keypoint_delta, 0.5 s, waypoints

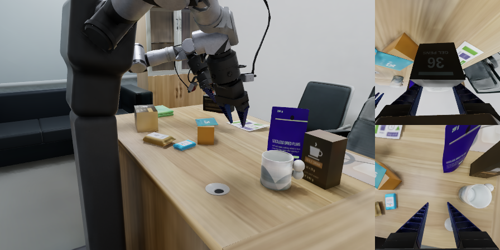R 162 264 889, 33 90 27, 63 1 -78, 50. L 146 282 1328, 45 85 -28, 53 0 85, 66. Camera 427, 0 29 96, 100 0 0

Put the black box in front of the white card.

R500500500497500503503500496 L530589499487501484509500516
